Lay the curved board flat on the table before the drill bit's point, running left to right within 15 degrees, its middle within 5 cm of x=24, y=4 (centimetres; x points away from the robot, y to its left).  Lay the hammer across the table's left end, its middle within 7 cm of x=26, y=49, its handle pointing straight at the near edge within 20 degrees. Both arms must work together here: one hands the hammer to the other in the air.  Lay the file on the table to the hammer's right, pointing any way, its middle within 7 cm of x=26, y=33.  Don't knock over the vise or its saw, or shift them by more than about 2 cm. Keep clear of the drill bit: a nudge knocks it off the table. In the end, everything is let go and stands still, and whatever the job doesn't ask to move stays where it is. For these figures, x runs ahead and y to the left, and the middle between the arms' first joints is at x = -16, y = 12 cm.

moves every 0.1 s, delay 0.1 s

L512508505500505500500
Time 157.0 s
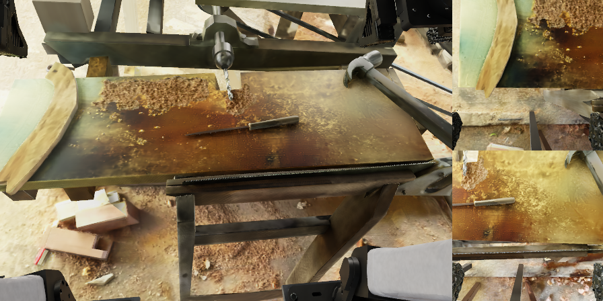C555 R557565341495588546599500511094 L427566328497589546600499508094

L524516509500511500500
L523516509501510501500
L525514511503511501493
L526510514506512502493
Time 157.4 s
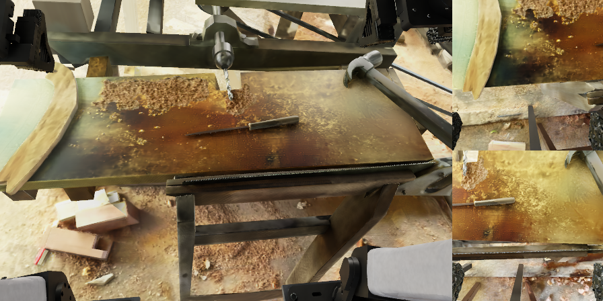C555 R557565341495588546599500511094 L435574331503591542600498496090

L532513516506515502500
L534515517506516502495
L533515518507516501495
L534515518507516501500
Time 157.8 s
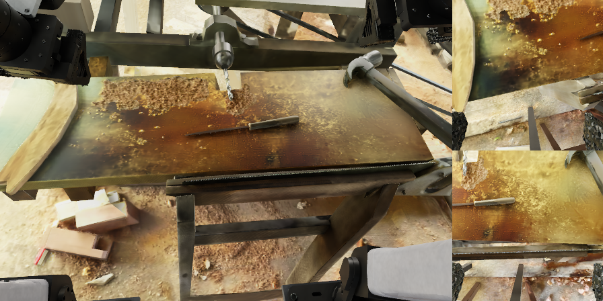C555 R557565341495588546599500511094 L446582334510591541598498479084

L523507515507512501500
L524507516507512501495
L527511517506514501495
L534519518504517500500
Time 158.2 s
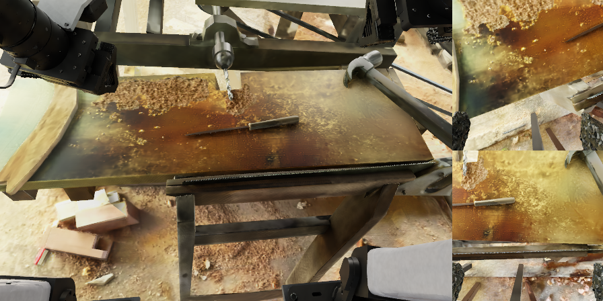C555 R557565341495588546599500511094 L453585337514589543595500469080

L526515515503513500500
L526516517503513500500
L531516517504514499500
L539521518503518499500
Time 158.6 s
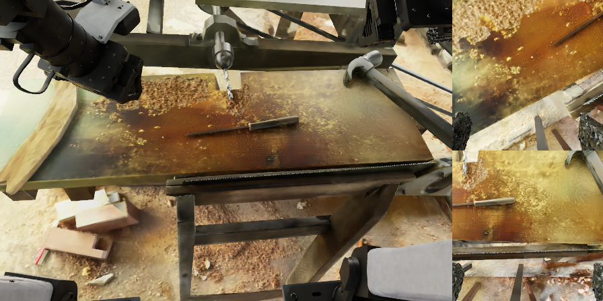C555 R557565341495588546599500511094 L461591341518589541590502457080

L529516514502514499500
L529515515503514498492
L532516515504515498492
L540522516503518498495
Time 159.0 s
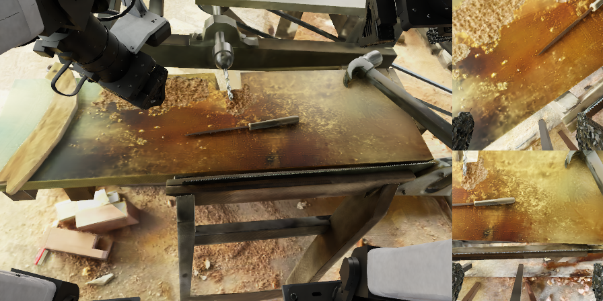C555 R557565341495588546599500511094 L469597345523589539584503445073

L531517512502515498500
L531517513502515498495
L533516514503516498495
L540521516502518498500
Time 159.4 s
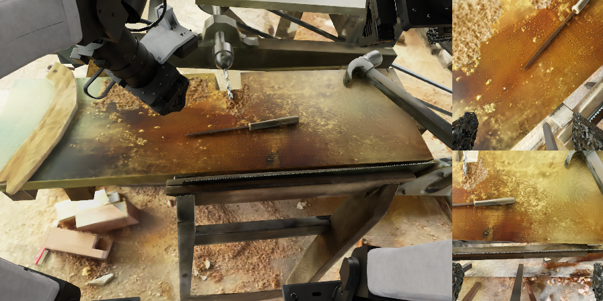C555 R557565341495588546599500511094 L477604348527590535575503434068

L532515512502515498500
L532512514503515497495
L535508517505516496495
L543513520504519497500
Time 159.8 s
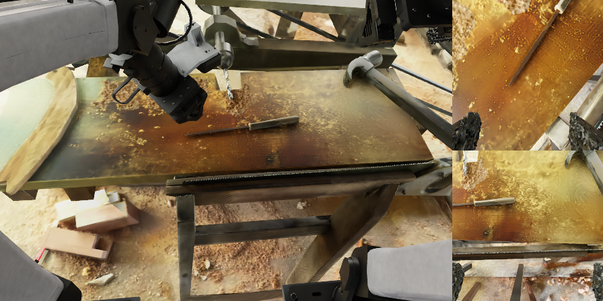C555 R557565341495588546599500511094 L486612350531591529566502425064

L535508516504515497500
L534507517504515496500
L536507517504516496500
L543512520504519496500
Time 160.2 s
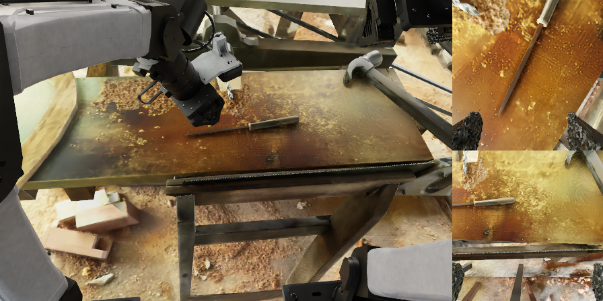C555 R557565341495588546599500511094 L494618354534590525555503416064

L535510514503515496500
L534511512503516496491
L534509513503515496492
L537509517503516496495
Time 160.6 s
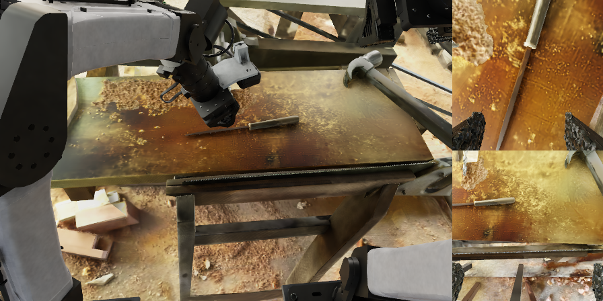C555 R557565341495588546599500511094 L503624358538590521543503410056

L536511512502515497500
L530509508501514497500
L525506507501512497500
L521504506501510497500
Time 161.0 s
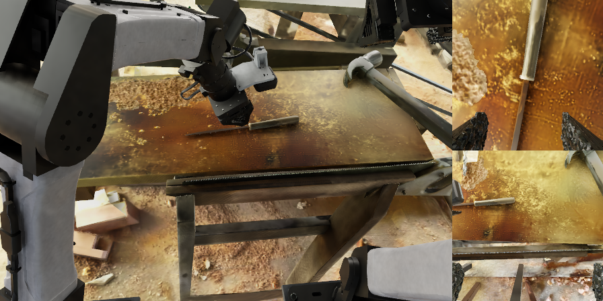C555 R557565341495588546599500511094 L511629362540590518531504405056

L518504504500509497500
L516504501499508497500
L516504501499507497500
L516504500499507498500
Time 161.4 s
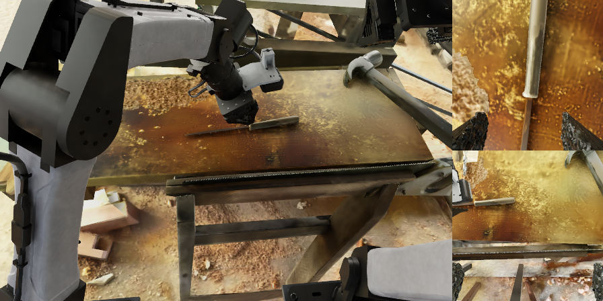C555 R557565341495588546599500511094 L514630364542589516527505404056

L516504500499507498500
L514504499498507498500
L511503498498505498500
L508502496498504498500
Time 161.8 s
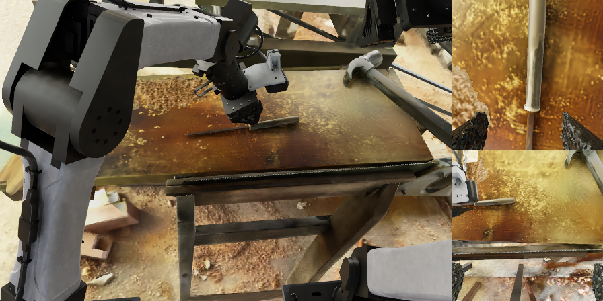C555 R557565341495588546599500511094 L516631365542589516524506403056

L507501495497504498500
L507501495497504498500
L506501495497503498500
L506501495497503499500
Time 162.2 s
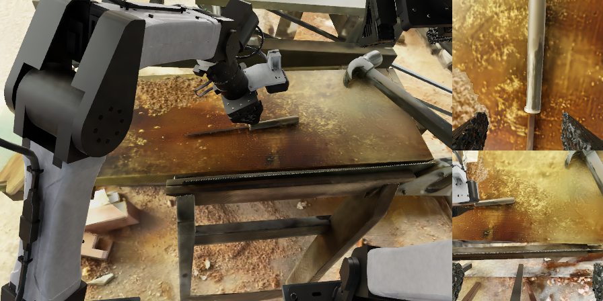C555 R557565341495588546599500511094 L517631365543589516523506403056

L505501495497503499500
L503501496498502500500
L501502496
L499502497
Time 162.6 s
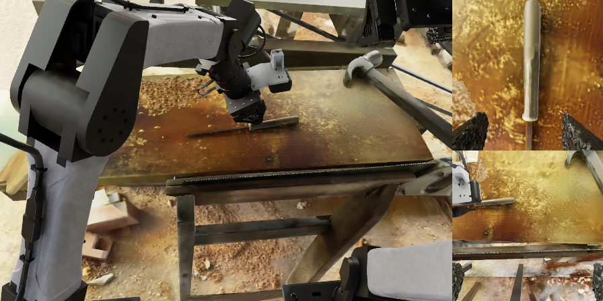C555 R557565341495588546599500511094 L518631364545588514521505402056

L499501499
hold
hold
hold
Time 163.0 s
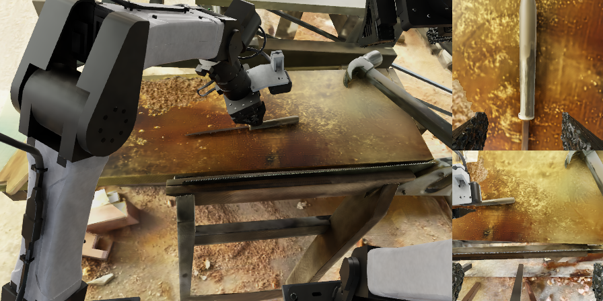C555 R557565341495588546599500511094 L518631364544589513521504402056

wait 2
L506506502498500501495
L513514503497501502495
L515519502496501503500
L512522499495501503500
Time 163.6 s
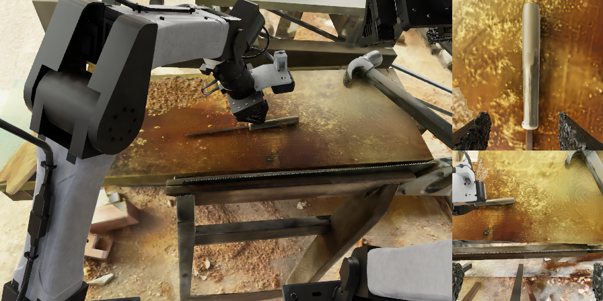C555 R557565341495588546599500511094 L522634366544589511519503402052

L506518497496499503500
L504514500497498502500
L502510500498498502500
L503509501498498501500
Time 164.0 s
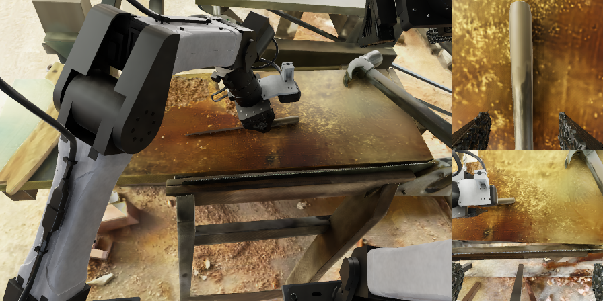C555 R557565341495588546599500511094 L524639365542590507517500401051

L501506500498498501500
L499504500498497501500
L499502500499497501488
L499501500499497501488
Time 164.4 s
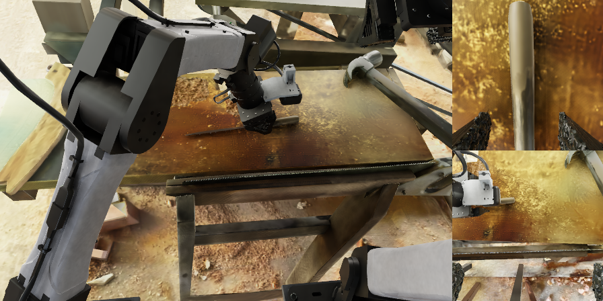C555 R557565341495588546599500511094 L525641365542591507517500401046

L499501500499498501494
hold
L498501500
L498502499
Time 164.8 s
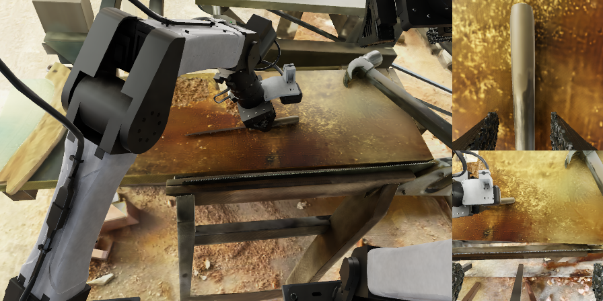C555 R557565341495588546599500511094 L525640365542591507518499402040

L498502499499499501460
L498502500500499501460
L498502500500500501482
L499502500500500501487
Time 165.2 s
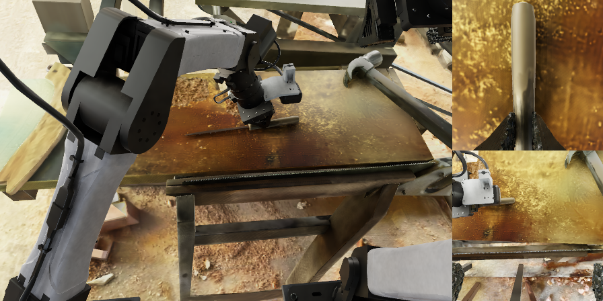C555 R557565341495588546599500511094 L525640365542591507519498402014

L499502500500500501487
L499502500500500501487
L494486500500498501490
L489471499500496501490
L474458501500490500490
L462445503501484500490
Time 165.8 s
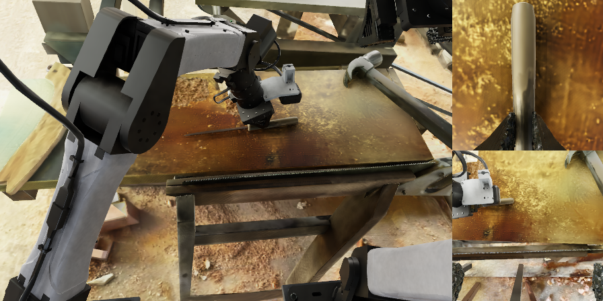C555 R557565341495588546599500511094 L523640364539592505521497402014

L452446506503479499490
L446452511504475498490
L459466510504480498490
L462478511504480498490
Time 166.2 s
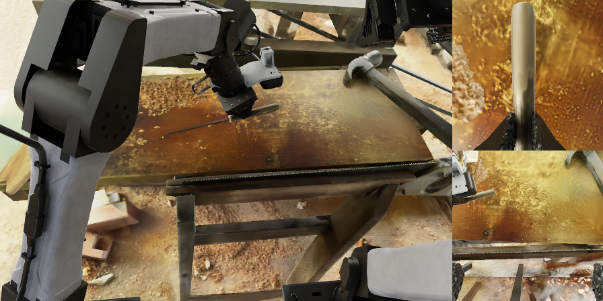C555 R557565341495588546599500511094 L509631365535593511541496409014

L463482512505479497490
L470480511507483497490
L466473519510481496490
L465470523512479495490
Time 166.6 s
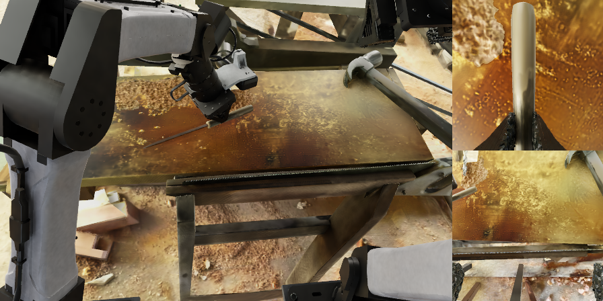C555 R557565341495588546599500511094 L497633364530594514558494419014

L471471520511483495490
L466473520511481496490
L464474521511479497490
L470475517510482497490
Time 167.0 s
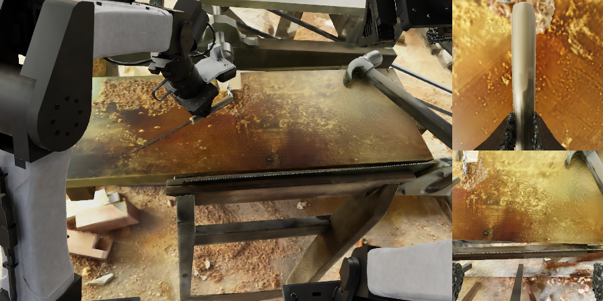C555 R557565341495588546599500511094 L488633365527594519570494429014

L466474519511481497490
L462474520511479497490
L468475517511483497490
L464475519511481498490
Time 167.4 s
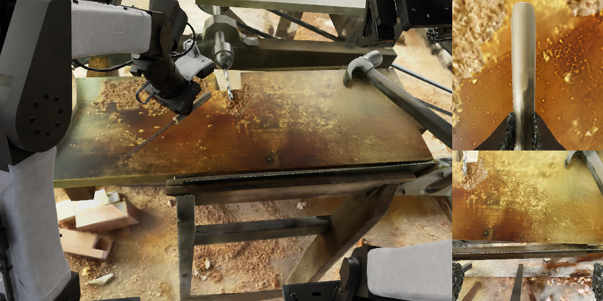C555 R557565341495588546599500511094 L476633367521595524583495444014

L461475519511479499490
L468475517511483498490
L463475518511481499490
L460475518511479499490
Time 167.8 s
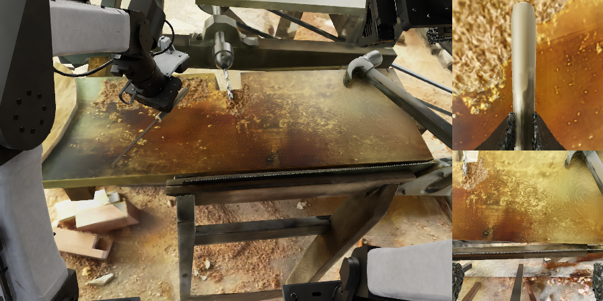C555 R557565341495588546599500511094 L468633369517595527590496458014

L467475517511482499490
L462476516511480500490
L458476517511479500490
L465476516511482500490
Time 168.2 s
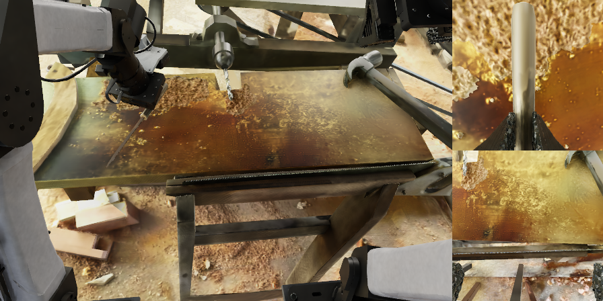C555 R557565341495588546599500511094 L458634371511595529597497475014

L461480517511482500490
L459484517511481500490
L461487516511482500490
L464494515510485501490
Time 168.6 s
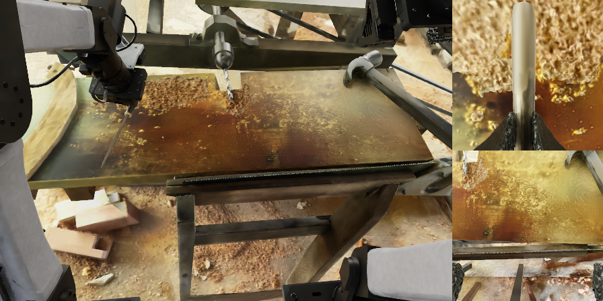C555 R557565341495588546599500511094 L445634373504594533600498494014

L472500514509489501490
L478503514509492501490
L480506513508494501490
L481508512507494501490
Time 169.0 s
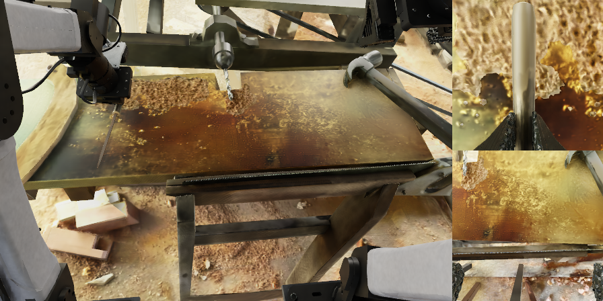C555 R557565341495588546599500511094 L441636374501594535600498501014

L483506511506495501490
L486504510506496501490
L488503510506497501490
L489504509506497501490
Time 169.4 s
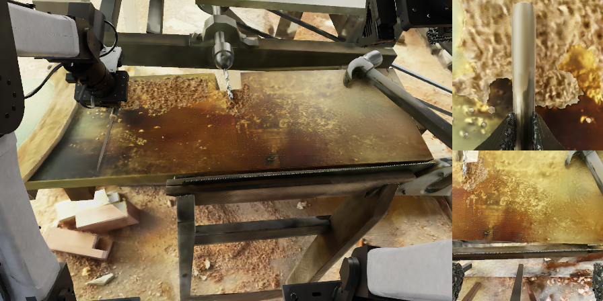C555 R557565341495588546599500511094 L439639375501593536600498503014

L489505508506497501490
L489505507506497501490
L490502507506497501490
L490501506505497501490
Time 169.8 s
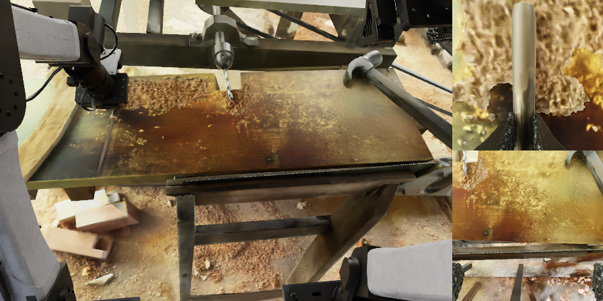C555 R557565341495588546599500511094 L438640376500593537600498503014

L491501505504498501490
L491501504504498501490
L491501504504498501490
L491501504504498501490
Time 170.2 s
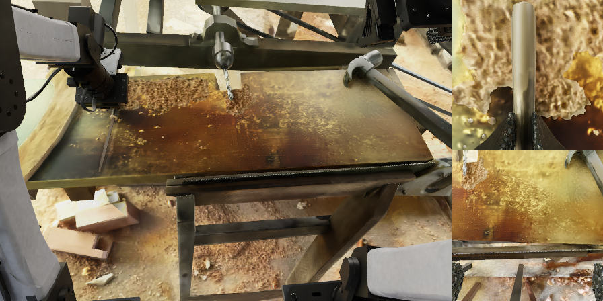C555 R557565341495588546599500511094 L438641377500592539600498504014

L492500503503498501490
L494499502
L497499501
hold
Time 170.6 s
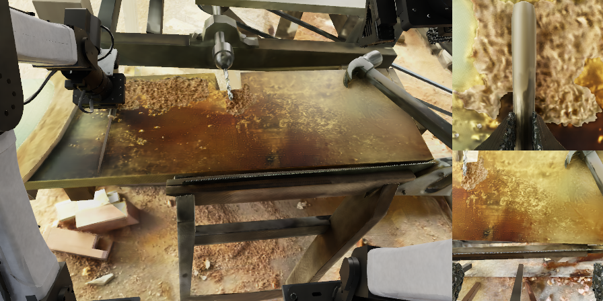C555 R557565341495588546599500511094 L436641377499592540600499505014

hold
hold
hold
L500499499500500500529
L500499499500500501529
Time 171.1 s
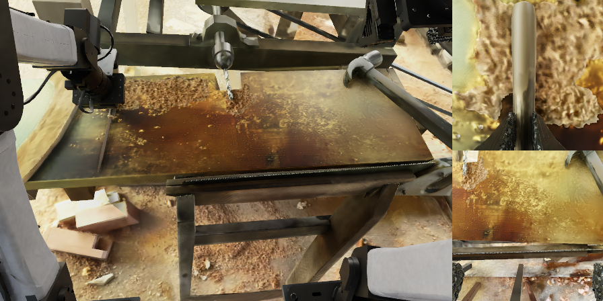C555 R557565341495588546599500511094 L436641377499592540600499505030

L500498500500500500523
L501496502
L501495503
L501496503
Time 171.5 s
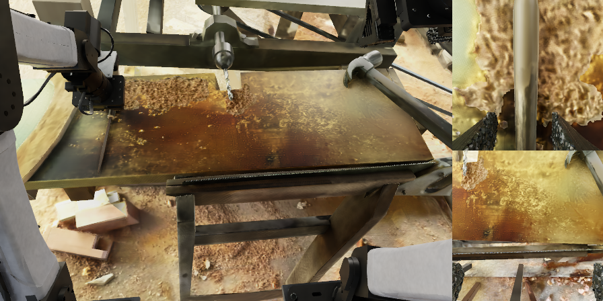C555 R558566341495588546599500511094 L436642376498592539600500505042

R507509510500498499500 L501489502
R514518520499495498500 L501483501
R514518520499495498500 L501482501
R515523527499493498500 L501475500501500500505
R515523529501491498500 L501467501502500500505
R519526533501490497500 L501460500
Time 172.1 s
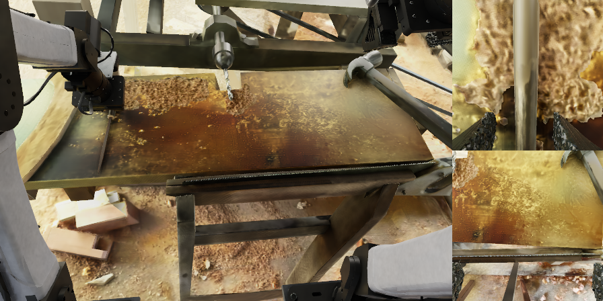C555 R562572347496590544599498514094 L436641376498592538600500505046

R514520526501492498500 L501463501
R513519528502491498500 L499464498502501500505
R515520529502490498500 L496466494500501500505
R519526533501490498500 L494464491500502500500
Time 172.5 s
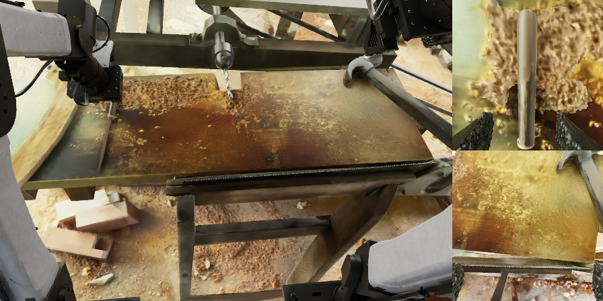C555 R567578355495590544598495520094 L435634376498592539600500506050

R514522525501492498500 L495467494
R514522525501491498500 L492470492501504501510
R515521527502491498500 L489474489500505501510
R520526532501490498500 L485475485499506501506
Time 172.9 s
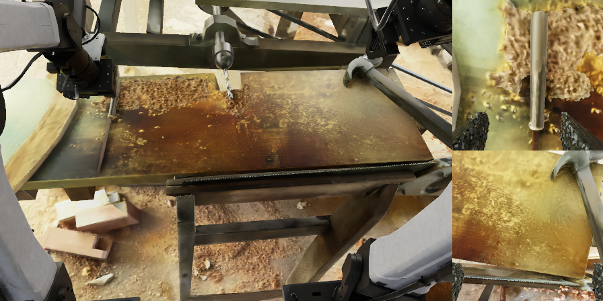C555 R572585362495591542596493527094 L432629374497592538600501506059

R515521526501492498500 L490477488500506501500
R515517527502492498500 L491480488500507500509
R516512530504491497500 L492483486500509500509
R521517536504490497500 L488486482499509500505
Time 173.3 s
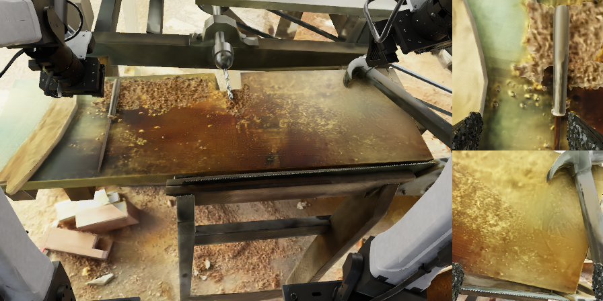C555 R577593369494592539594492533094 L426626371496592538600503504068

R516515528503492498500 L492487484499507499500
R516516527502492498500 L494490482498508499509
R517515529503492498500 L494491481498509499509
R521518535503491497500 L490492478497509499505
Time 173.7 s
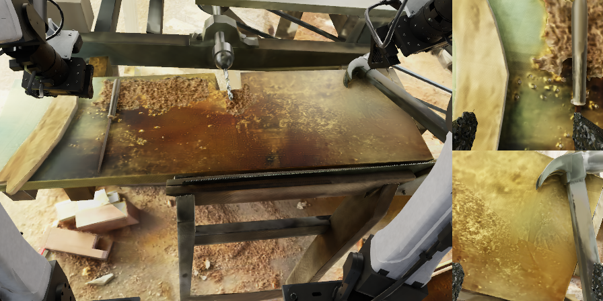C555 R583600378494592539591489540094 L420624367496593538600505500076

R516516526502493499500 L494491481498508499500
R516518525501492499500 L495490482498508499508
R517518527502491498500 L495491481498509499508
R521521533502490498500 L491491478498509499505
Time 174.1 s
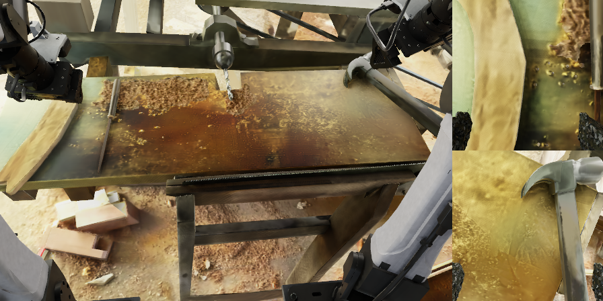C555 R588606385494592539588487545094 L415624365496593537600506497083

R515519523501493499500 L495492481498508498500
R514523521500493499495 L496496484498508498507
R513522520500494499495 L498499487499508498507
R516523524501494499500 L497500487499508498500
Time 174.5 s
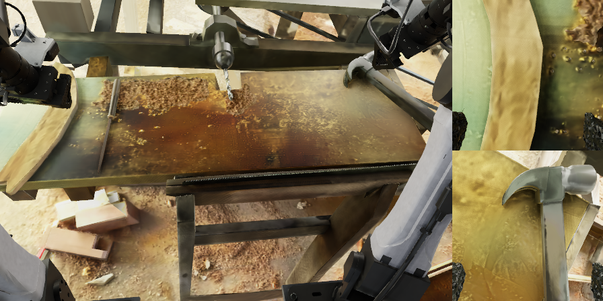C555 R593613393494592538585484551090 L409624361496593535600507493090

R515525520500495500500 L497501487499507498500
R513523514500496501488 L500501492500506498500
R510518511501497501488 L504501495500506498500
R508514510501498501494 L505502497500505497500
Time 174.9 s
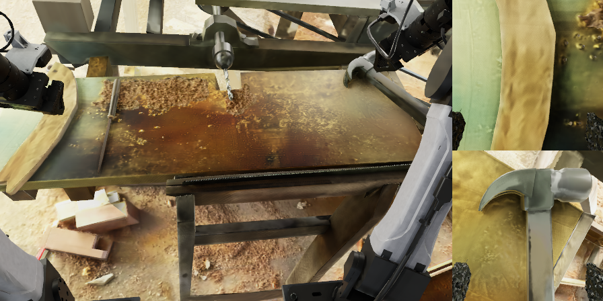C555 R596619397494593537583485553079 L407625359496594534599507491090

R506512510 L505502499501504497500
R506512509 L504503499501504497500
R505513507 L504504499500504497500
R505513507 L505505500500504497500
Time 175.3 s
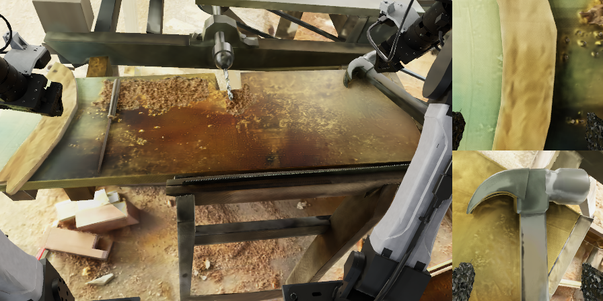C555 R597622399494593537583484553079 L406625358496594534599507491090

R506513507 L505505501501504497500
R506511507 L505506501501503497500
R504509505 L505506501501503497500
R503507504 L505505501500503497500
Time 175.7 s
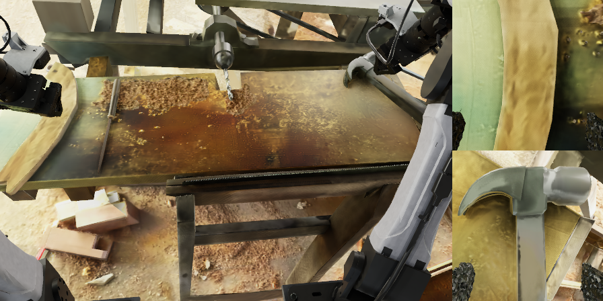C555 R598624400494593537583484553079 L406625358496594534599507490090

R502506503 L506505501500503497500
R502506503 L505504501500503497500
R502506503 L505505501500503497500
R502505502 L505504501500503498500
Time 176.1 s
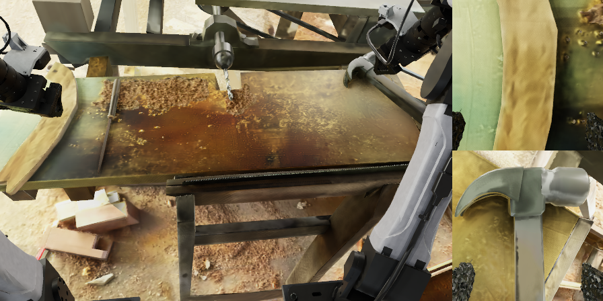C555 R598624400494592538583484553079 L406625358498594535599506490090

R501504501 L504504501
L502503500
L502502500
hold
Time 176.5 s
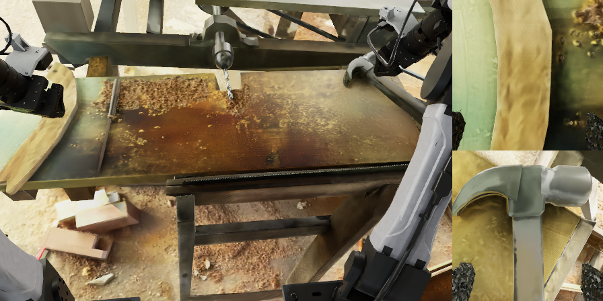C555 R599626400492592538583485554079 L407626358500594535599505488090

hold
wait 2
R499507503500499500500 L498511504497500499500
R499515507499498500500 L497523509495501498500
R498522510498497500500 L496530512494501498496
